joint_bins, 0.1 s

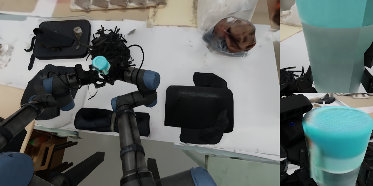R joints -67 -128 -86 -2 134 -27, 721 51 255, 28 86 -42, 95 -31 0, 72. L joints -81 -127 -101 1 25 44, 721 44 201, 43 -85 -31, -89 -45 0, 71. Camera 467 -195 870, 22 7 -97, 11 -99 -4

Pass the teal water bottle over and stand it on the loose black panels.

128 128 128 128 128 128 93 128 128 128 128 128 128 88
